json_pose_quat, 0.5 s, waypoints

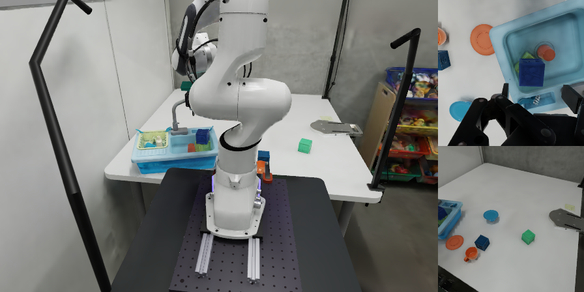R 447 182 231, 2 -3 -100, 4 100 -3, 79. Camera -662 -32 725, 86 11 -50, 13 -99 0
{"arm": {"position": [0.447, 0.182, 0.231], "rotation": [0.008, 0.022, 1.000, -0.016], "gripper": 0.079}}

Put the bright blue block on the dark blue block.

{"arm": {"position": [0.462, 0.190, 0.126], "rotation": [0.003, 0.017, 1.000, -0.001], "gripper": 0.078}}
